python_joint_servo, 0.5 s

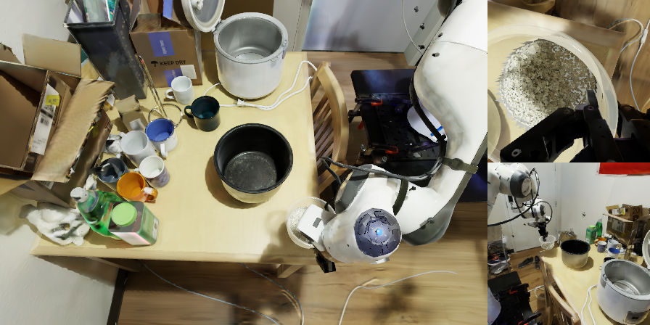R joints 25 37 21 -99 -25 128 51, 488 434 125, 4 -13 -99, -13 98 -13, 10. Camera 677 568 887, -1 -45 -89, -100 4 0
arm.servo_j([0.437, 0.646, 0.374, -1.720, -0.444, 2.225, 0.886])
arm.gripper.move(0.010)

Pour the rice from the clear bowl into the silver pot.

arm.servo_j([0.274, 0.508, 0.446, -1.655, -0.195, 2.141, 0.689])
arm.gripper.move(0.009)
